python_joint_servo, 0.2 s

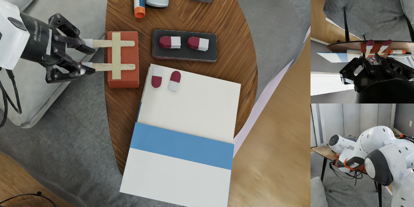R joints 15 2 -38 -123 -48 136 92, 533 -329 67, 10 -62 -77, 99 14 1, 41. Camera 299 -480 629, 27 0 -96, 10 -99 3
arm.servo_j([0.265, 0.042, -0.670, -2.146, -0.845, 2.381, 1.608])
arm.gripper.move(0.041)

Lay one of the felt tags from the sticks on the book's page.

arm.servo_j([0.266, 0.047, -0.665, -2.165, -0.858, 2.392, 1.634])
arm.gripper.move(0.042)
